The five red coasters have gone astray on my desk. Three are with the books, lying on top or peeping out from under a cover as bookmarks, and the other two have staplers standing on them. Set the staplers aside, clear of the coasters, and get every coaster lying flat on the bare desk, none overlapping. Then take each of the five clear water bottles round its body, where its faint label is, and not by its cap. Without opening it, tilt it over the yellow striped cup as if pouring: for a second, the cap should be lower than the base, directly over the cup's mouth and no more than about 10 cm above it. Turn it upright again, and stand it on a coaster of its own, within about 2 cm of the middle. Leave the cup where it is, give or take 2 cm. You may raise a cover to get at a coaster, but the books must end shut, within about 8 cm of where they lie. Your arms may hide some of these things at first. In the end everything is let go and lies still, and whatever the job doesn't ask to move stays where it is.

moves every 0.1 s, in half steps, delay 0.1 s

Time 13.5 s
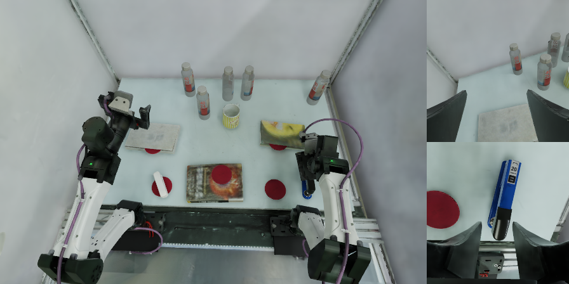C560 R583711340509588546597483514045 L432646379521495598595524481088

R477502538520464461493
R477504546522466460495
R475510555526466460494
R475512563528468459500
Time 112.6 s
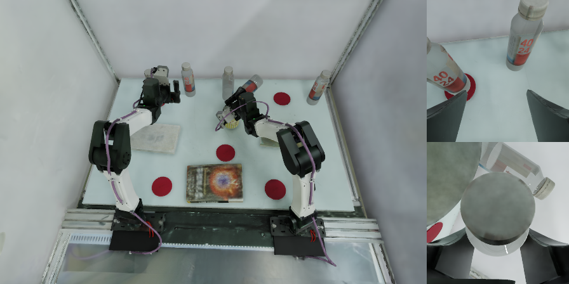C560 R526701433474539588452416523057 L443700440514532594599500486087

R505424503524502505490
R503444505518502506490
R503476503509502504490
R500504502
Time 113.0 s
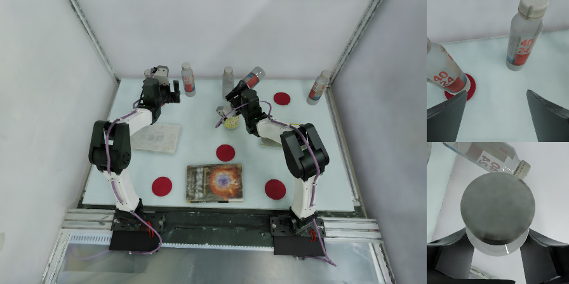C560 R526690433474529592454412514057 L443700440514532594599500486087

R500518502
R500520500
R500520500
R500520500
R500518500
R500518500
R500516500
R500516500
R500516500
R500516500485510534490
R498514500476518569490
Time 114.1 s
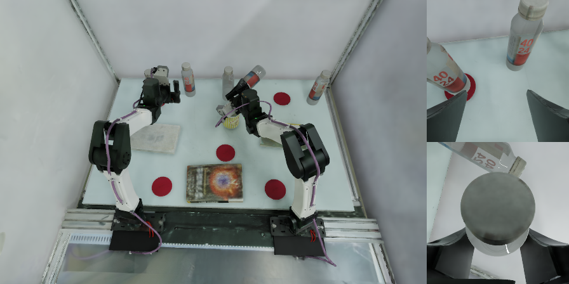C560 R527689433474527593455412513057 L443700440514532594599500486087

R498512502467528601490
R497500503466534618490
R493484508466536626490
R492474508469538632490
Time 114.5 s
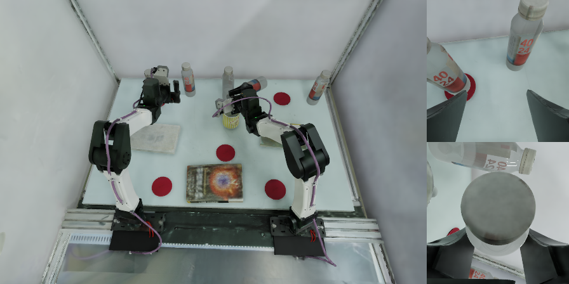C560 R527695432475532591495405532057 L443700440514532594599500486087

R519472520476534607490
R546472531483530583490
R564470539490526557490
R575468545494524546490
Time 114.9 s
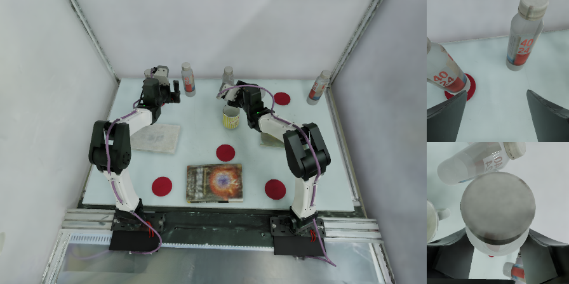C560 R530696433477532592544419539057 L443700440514532594599500486087

R571468546497520542490
R556474541498516537490
R558480543496516538490
R563486544496516538490
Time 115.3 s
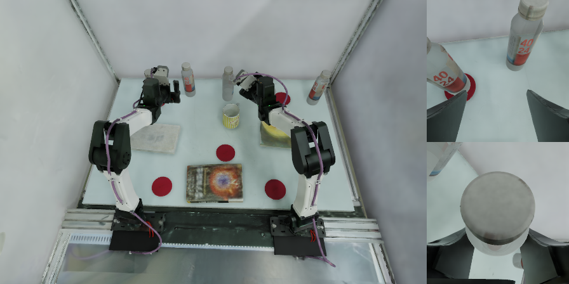C560 R545694439485531594565431533057 L443700440514532594599500486087

R554486540497514533490
R560484542497516535490
R565484543498518539490
R547482539499512533490
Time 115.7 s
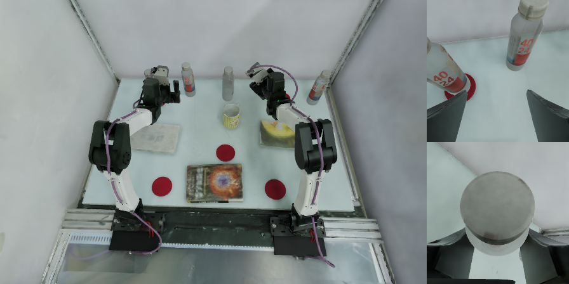C560 R555695444491532594578443527057 L443700440514532594599500486087

R556484539500516537490
R559486538499518541490
R562490542500520545490
R571490542498522549490
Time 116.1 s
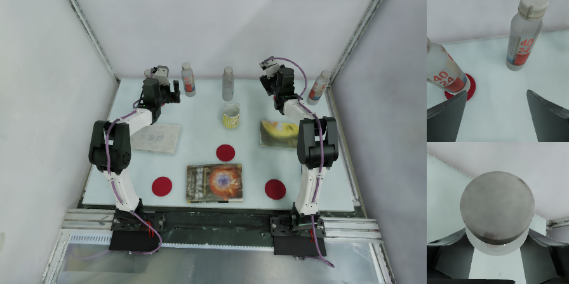C560 R564696448495533594587455520057 L443700440514532594599500486087

R566494539499524551490
R557494537501524551490
R542496532501524551490
R529498529501522553490
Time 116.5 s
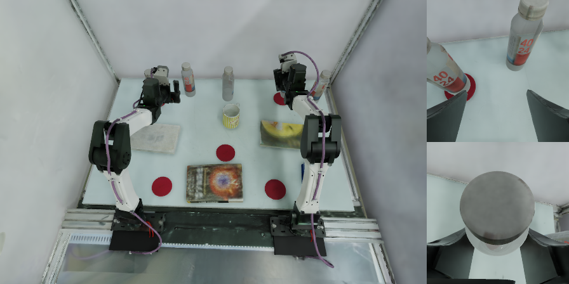C560 R576699453502534594597476506057 L443700440514532594599500486087

R518510525501518543490
R511518520503514532490
R506522517503508524490
R501510516506504517490
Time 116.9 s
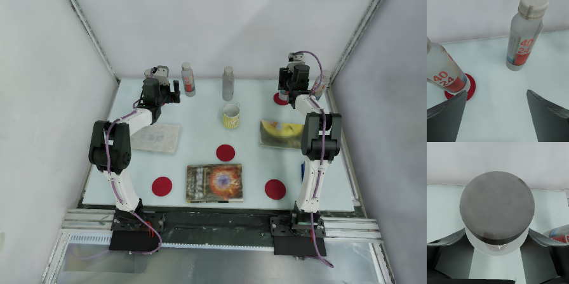C560 R579704454505537593600494497057 L443700440514532594599500486087

R503502516508502510490
R503498516510502506490
R503500514509500504490
R503508512507500505490
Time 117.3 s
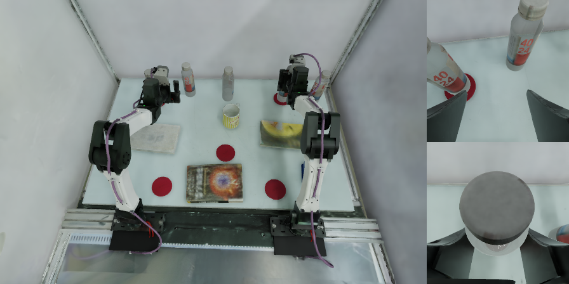C560 R579706455505538592600498495057 L443700440514532594599500486087

R504514509507500503490
R504516507
R504516507
R502508508
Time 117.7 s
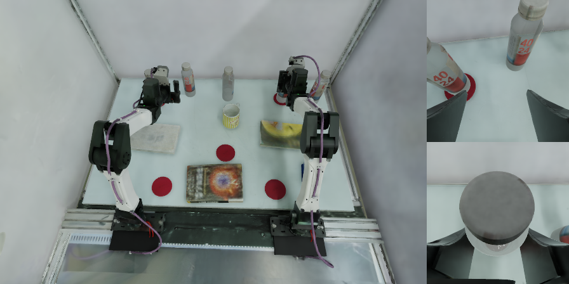C560 R579710455505537593600498495057 L443700440514532594599500486087

R502500510507500503490
R504498507
R504498507
R504498507
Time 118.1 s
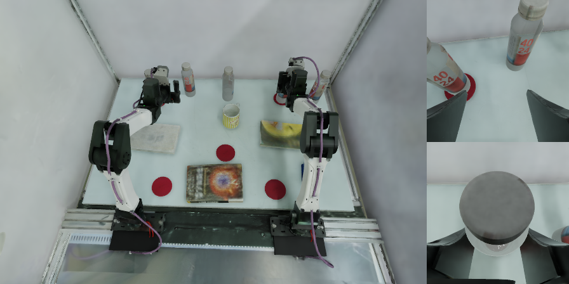C560 R579710456505536593600499495057 L443700440514532594599500486087

R504498507
R503498505
R503498503
hold
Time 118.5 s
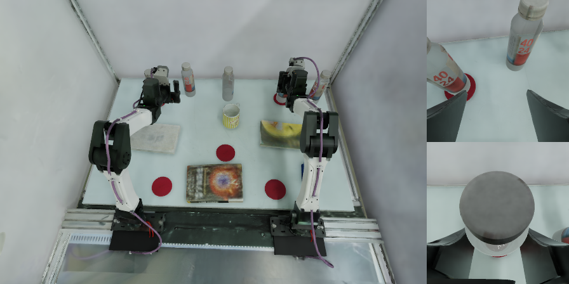C560 R580710456506535594600499494057 L443700440514532594599500486087

hold
hold
R496500499
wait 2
R498500500498498500531
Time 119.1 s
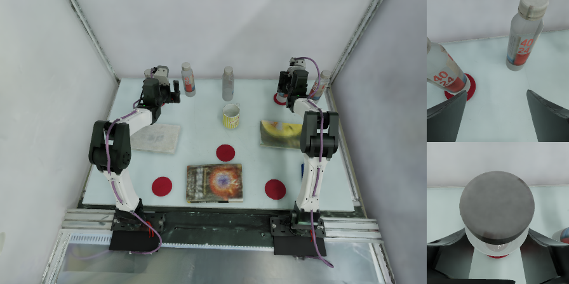C560 R580710456506534594600500494057 L443700440514532594599500486087

R498500500498498500531
R498500500500500500528
R500504498
R499508496
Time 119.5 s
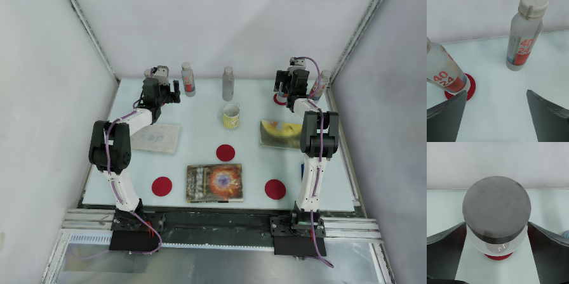C560 R579708457505533594600500495087 L443700440514532594599500486087

R499510494494500499500
R499510496494500499500
R497498468
R497486439
R497484441
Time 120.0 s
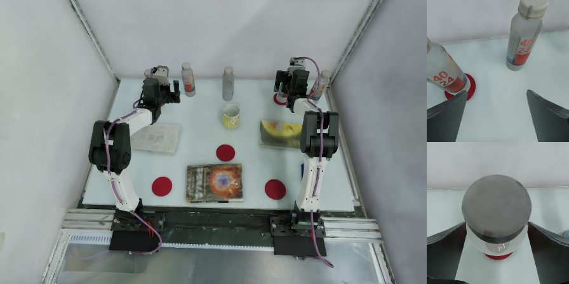C560 R579710456505534594600500495087 L443700440514532594599500486087

R494432434
R488382437510500500500
R466392428508498498500
R446416430506498499500
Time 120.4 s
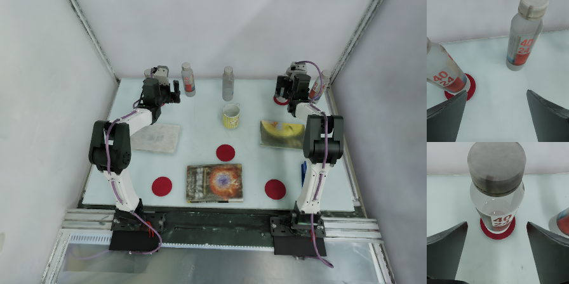C560 R579703445505536593600500495087 L443700440514532594599500486087

R429456438
R409498448496494501500
R407514459494494499500
R414504470498494500500
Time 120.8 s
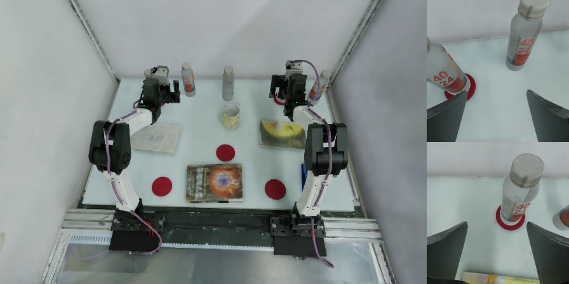C560 R566699438500535593600500500087 L443700440514533594599500486087

R415490478500496500500
R414486480502496500500
R415484484502496500500
R413484486502494500500
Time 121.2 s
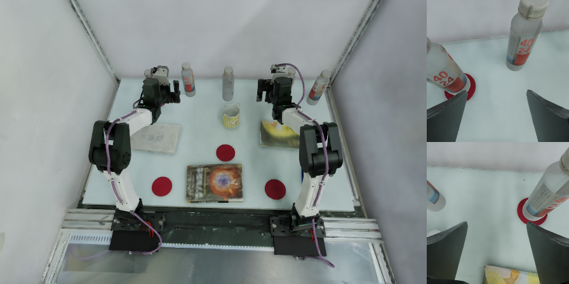C560 R551700436495536593600500505087 L443700440514533594599500486087

R414486490502494500500
R415488494502494500500
R412490501504492499500
R411498505502490500500
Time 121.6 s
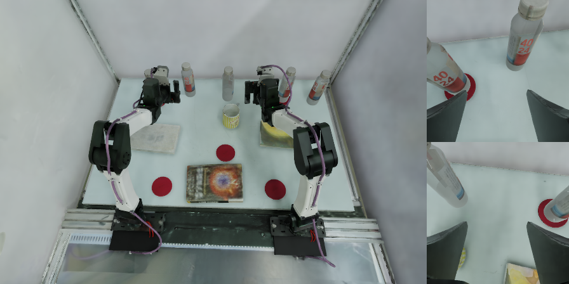C560 R539699434490535593599500510087 L443700440514533594599500486087

R415512506500490500500
R440514505498494498500
R449512503500494498500
R456506503500494500500
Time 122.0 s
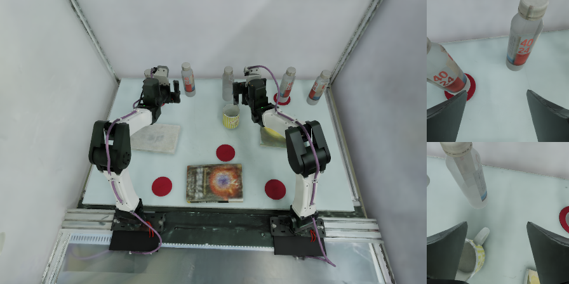C560 R527700434484535592598500517087 L443700440514533594599500486087

R458504505502494500500
R456506505502492500500
R460506505502492500500
R462502506502494500500
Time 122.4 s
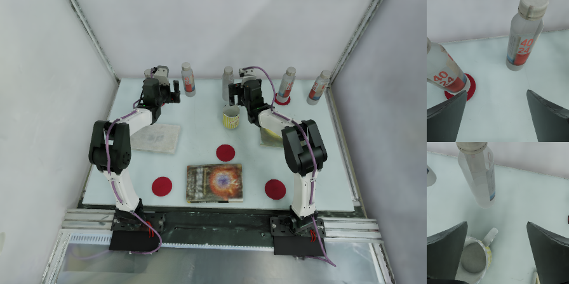C560 R523702434481536591598500520087 L443700440514533594599500486087

R465496508504494499500
R464494506504492499500
R466496503504492499500
R468500505502492500500
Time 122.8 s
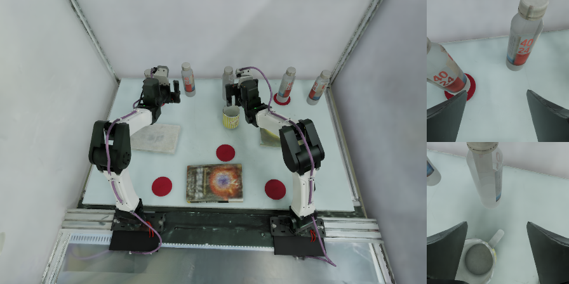C560 R519702434479536591597500523087 L443700440514533594599500486087

R473498506502494500500
R477496505502494500500
R480496502
R482496502
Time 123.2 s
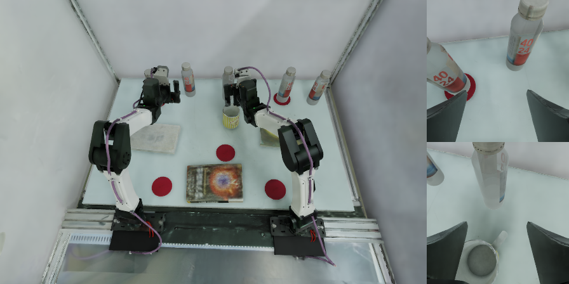C560 R518703434478536591597500524087 L443700440514533594599500486087

R484498501
R484498501
R486498501
R490500500
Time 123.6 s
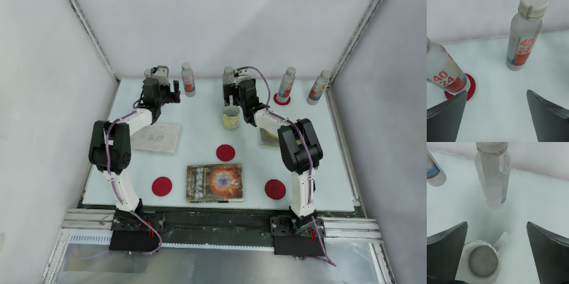C560 R516702435476535591597501525087 L443700440514533594599500486087

hold
hold
R502502502
hold
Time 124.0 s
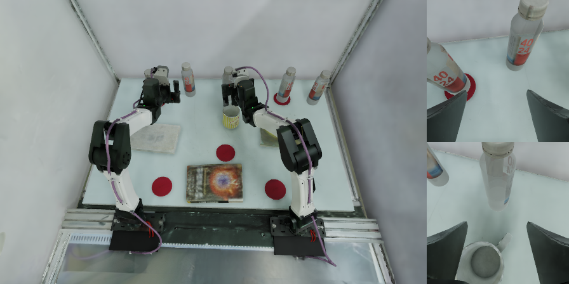C560 R515702435476535591597500526087 L443700440514533594599500486087

hold
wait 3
R495512526
R489526552
R485534565
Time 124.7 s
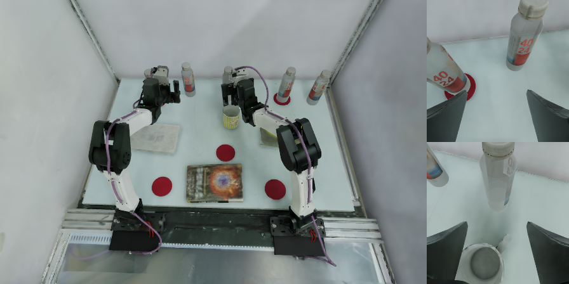C560 R514702438476534591597500526087 L443700440514533594599500486087

R488544568
R491540561
R495526554
R500514549
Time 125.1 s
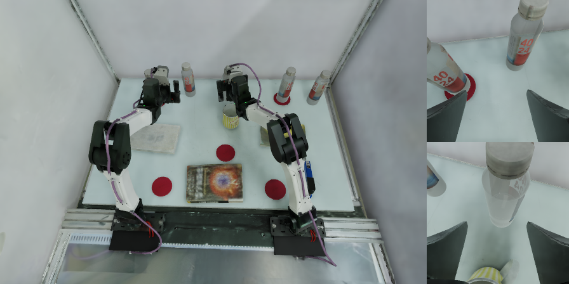C560 R509708447475534590596500527087 L443700440514533594599500486087

R507512543
R509510539
R512512528
R512514520
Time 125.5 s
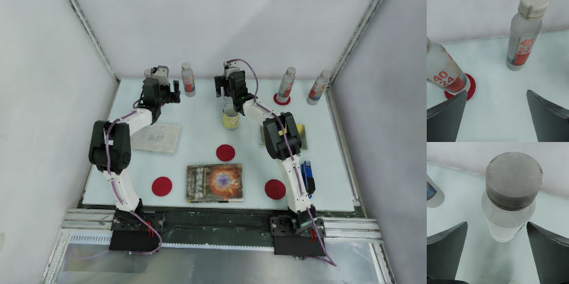C560 R507709454475533591596500527087 L443700440514533594599500486087

R512514518
R511510520
R513510522
R513512522
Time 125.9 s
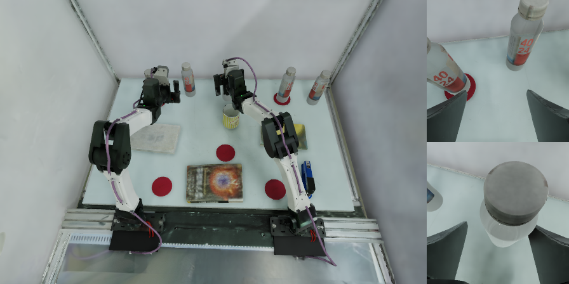C560 R506709457475534591596500527087 L443700440514533594599500486087

R515512521
R516512515
R516512509
R517510504
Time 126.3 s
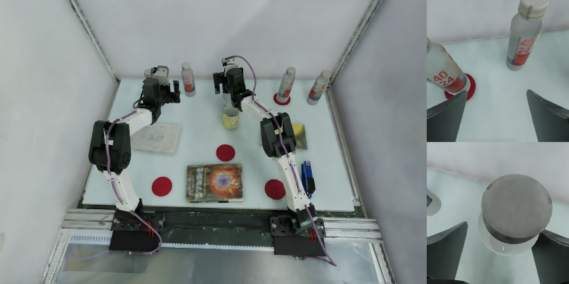C560 R506710459475534591596500527087 L443700440514533594599500486087

R517506504
R517504504
R517504504
R515504505
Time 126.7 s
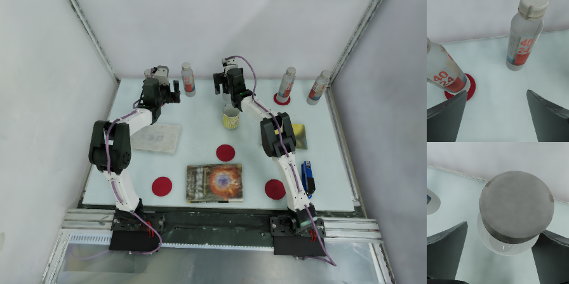C560 R507711460475535590596500527087 L443700440514533594599500486087

R511504504
hold
hold
R495500497
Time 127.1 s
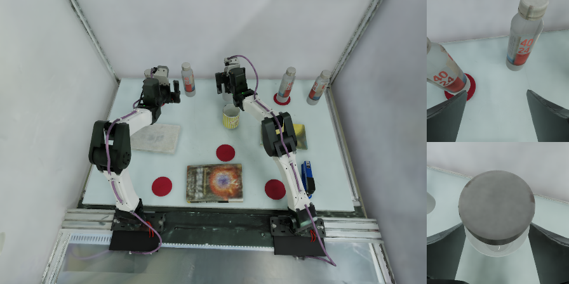C560 R509711460476535590597500526087 L443700440514533594599500486087

R496500499
R496500499
R496500499
R496500499
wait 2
R500500500502500500460
R500498500502500500460
R500498500502500500460
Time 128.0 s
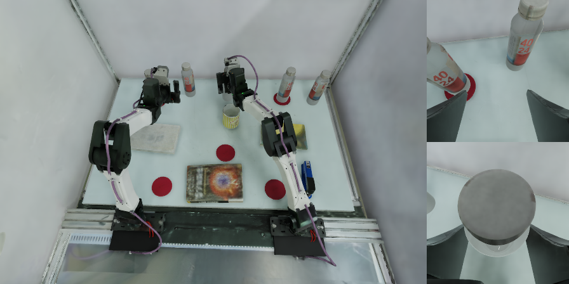C560 R509711460476535590597500526057 L443700440514533594599500486087

R500500500502500502473
R500498500502500502473
R500500500502500502473
R500462500
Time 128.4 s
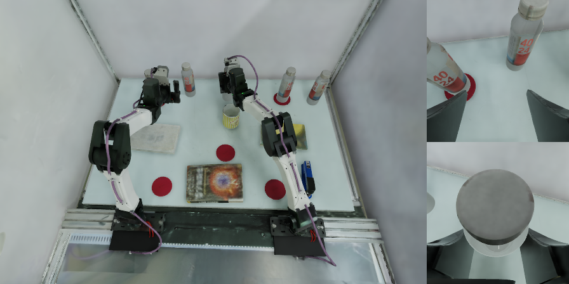C560 R509711460476535590597500526057 L443700440514533594599500486087

R500426500
R505406495506498490490
R508388492511494483490
R514388491521488473490
R520384488525484466490
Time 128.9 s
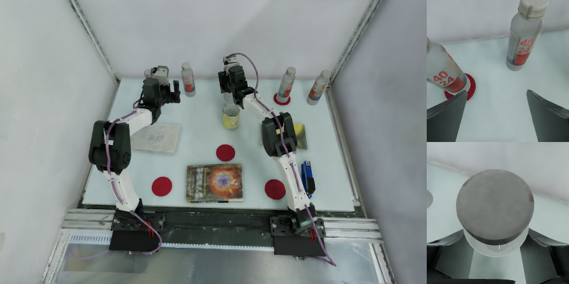C560 R510711459477540589596493528057 L443700440514533594599500486087

R525374482531482463490
R532370477532480460490
R533366474534480460490
R532360479539480461490
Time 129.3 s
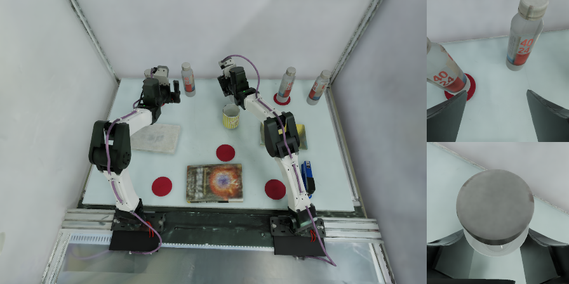C560 R513710455476543587589475537057 L443700440514533594599500486087

R534362476542480460490
R537366472543480462490
R537372461542480460490
R536372457543482462490
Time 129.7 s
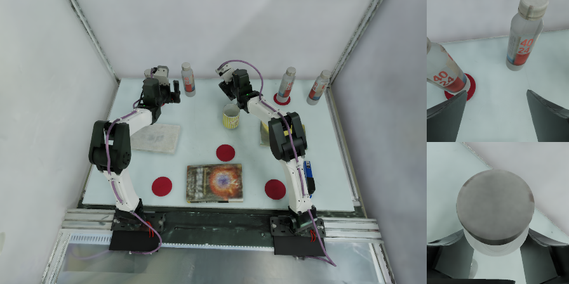C560 R517708449475543587577454545057 L443700440514533594599500486087

R531374452543482464490
R525376456544484468490
R516380462542488475490
R512386471538490479490
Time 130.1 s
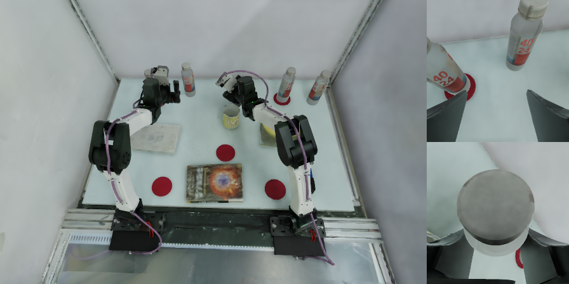C560 R524705440475542587559435548057 L443700440514533594599500486087

R507394476535494484490
R504400479532494489490
R502404479529496492490
R500404482529498494490
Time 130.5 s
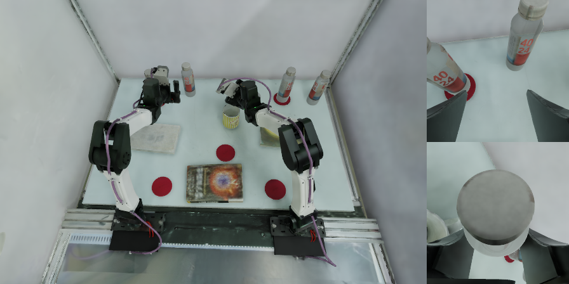C560 R526704436474540588550428548057 L443700440514533594599500486087

R500404482528498496490
R500404482528498496490
R501406484528498498490
R500406490533490474490
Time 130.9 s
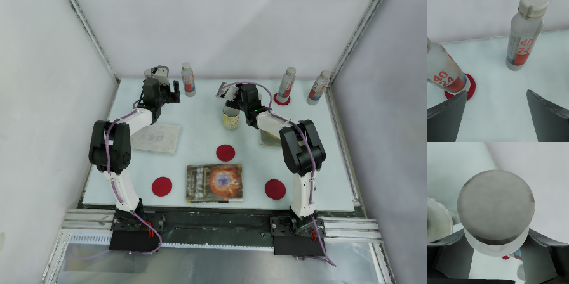C560 R526703433474540588545424547057 L443700440514533594599500486087

R497408495541484452490
R496410499546476431490
R496412499548472420490
R498412500549470416490
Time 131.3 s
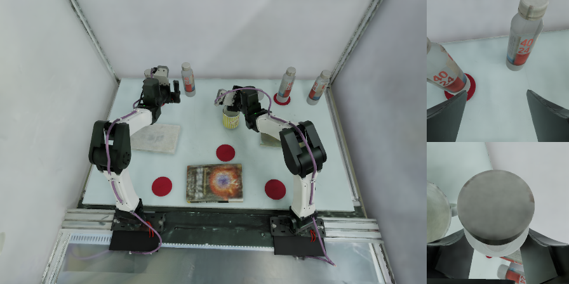C560 R526703433474539588522413545057 L443700440514533594599500486087

R500412502551470413490
R498412502550470411490
R498416500550470411490
R496416501543478435490
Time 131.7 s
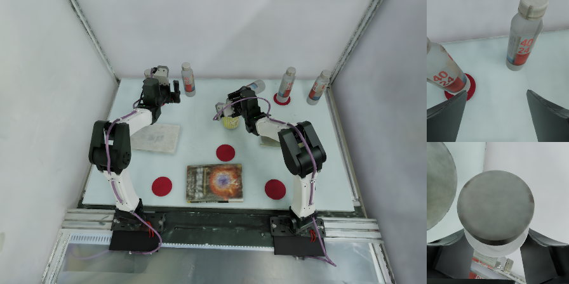C560 R527701433474538589471409531057 L443700440514533594599500486087

R496420501535486462490
R498422500527494484490
R498424500523498495490
R500428500520502500490
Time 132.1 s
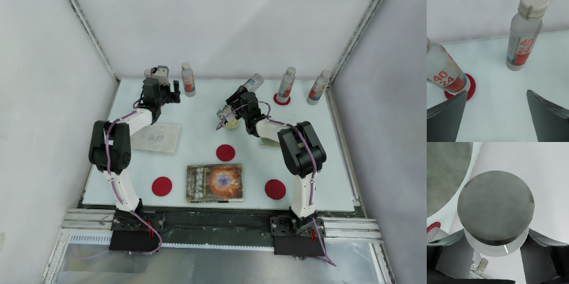C560 R527700433473537589454414522057 L443700440514533594599500486087

R500430500519502504490
R502434498517502504490
R500440498515502505490
R500458498511502504490
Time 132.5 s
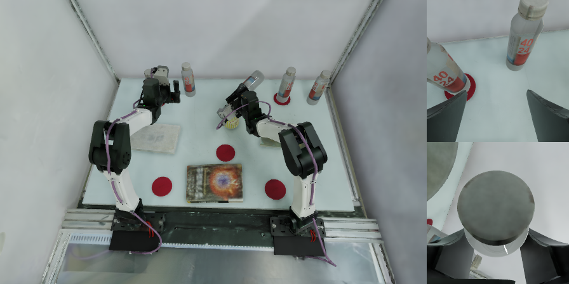C560 R527695433474533591453414518057 L443700440514533594599500486087

R498484498
R498508498
R498520500
R500520500
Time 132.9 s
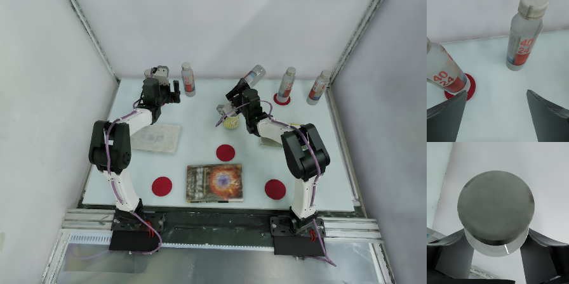C560 R527689433474527593455412513057 L443700440514533594599500486087

R500520500
R500520500
R500520500
R500518500
R500518500
R500518500
R500518500
R500516500
R500514500
R500512502
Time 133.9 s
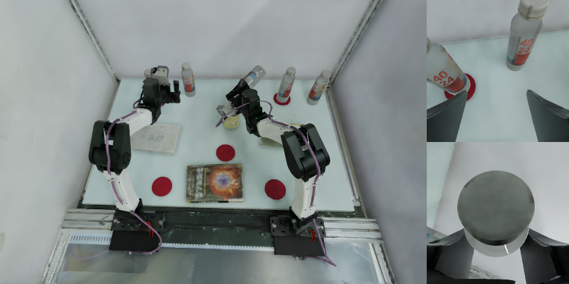C560 R527690433474528592454412514057 L443700440514533594599500486087

R500510502
R500506502
hold
hold
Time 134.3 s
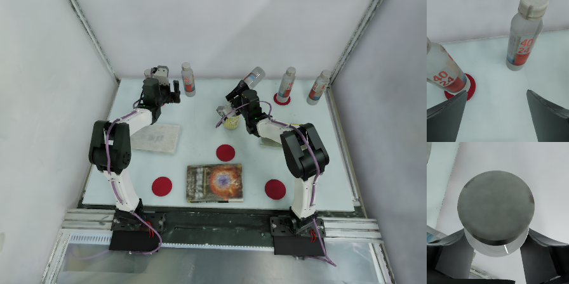C560 R527691433474529592454413515057 L443700440514533594599500486087

R500496500
hold
R500496500492510537490
R500496500481520572490
R500496500471530602490
R497488503468534617490
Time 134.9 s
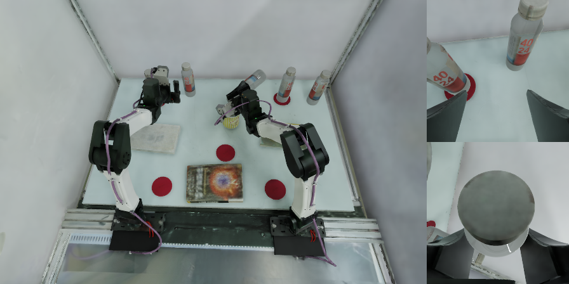C560 R527694433474531592468408522057 L443700440514533594599500486087

R493472506468538628490
R492462508471540631490
R502458479477528609490
R513458448482518586490
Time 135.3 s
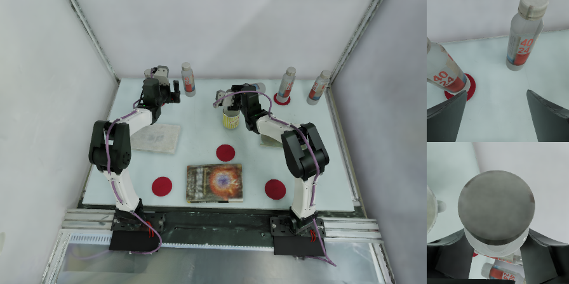C560 R526697432475532591531414539057 L443700440514533594599500486087

R521452426487508562490
R526442411491502553490
R524432411495500550490
R517440420496500546490
